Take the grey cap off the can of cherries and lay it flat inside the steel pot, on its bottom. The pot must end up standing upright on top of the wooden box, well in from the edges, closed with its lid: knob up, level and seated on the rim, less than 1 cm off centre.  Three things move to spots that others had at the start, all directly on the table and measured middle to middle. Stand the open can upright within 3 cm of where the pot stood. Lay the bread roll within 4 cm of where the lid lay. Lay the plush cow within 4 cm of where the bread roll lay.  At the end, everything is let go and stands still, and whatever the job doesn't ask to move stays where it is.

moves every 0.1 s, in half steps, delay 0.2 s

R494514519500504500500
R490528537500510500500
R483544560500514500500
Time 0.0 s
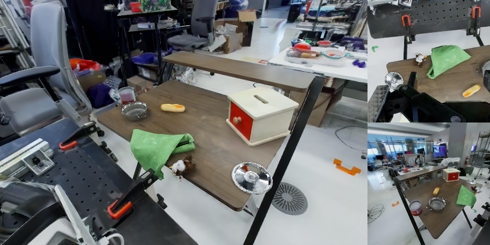C536 R458493337499600496434502575088e373404257

R477556577500518500500
R476560583502520500500
R475562585502522500500
R477562585502522500500
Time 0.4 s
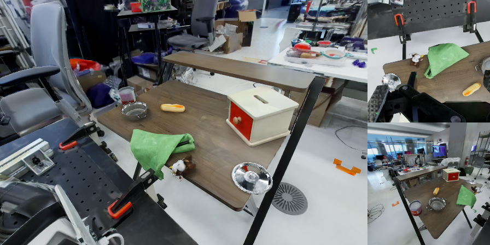C536 R455499344499600496438503579088e376403261

R478560583502522500500
R482546566502518500500
R483544568502518500500
R482542574502520500500
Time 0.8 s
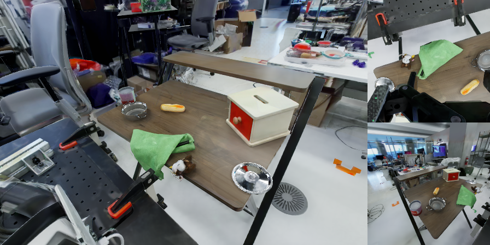C536 R452508355500600497446503584088e381401268

R480546584502522500500
R485536570502518502500
R484540574502518502500
R485544579502520502500
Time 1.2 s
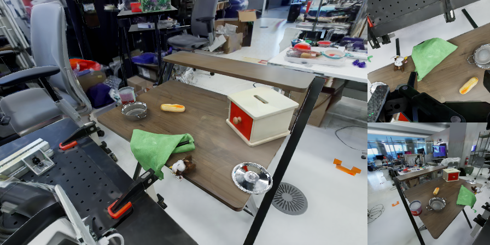C536 R449515363501600497453503588088e386401275

R481550586502522502500
R484542572502516502500
R486544575502516500500
R487546577500518500500
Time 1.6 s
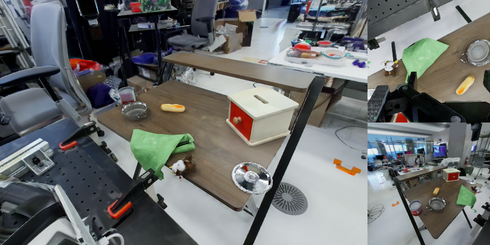C536 R446521371500600497460502592088e391401281

R486550583500520498500
R491540570498516500500
R490544574500516500500
R491548578500518498500
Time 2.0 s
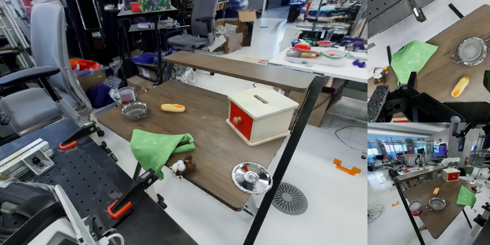C536 R443528382499600498469501595088e398402290

R488552585500520498500
R489544569498514498500
R488546573498516500500
R489548577500518500500
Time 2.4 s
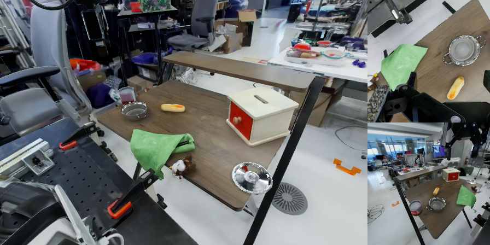C536 R441534390499600499476501597088e403405297

R487554587500520498500
R491546572500514498500
R490550574500516498500
R492552576500518498500
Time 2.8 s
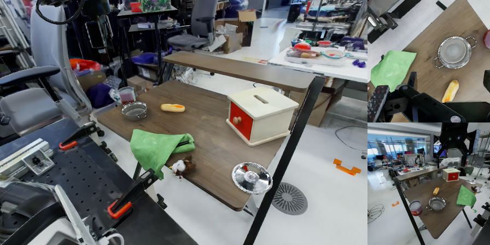C536 R437542400499600499484501599088e409409307

R492556584500520498500
R495546571500516498500
R494550572500516498500
R496554575500516498500
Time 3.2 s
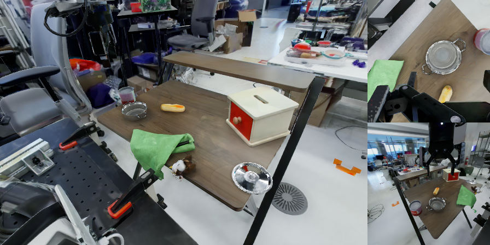C536 R434549409498600499492501600088e413415315

R494560583499518496500
R497550569499516496500
R494554572499516496500
R494558574501518496500
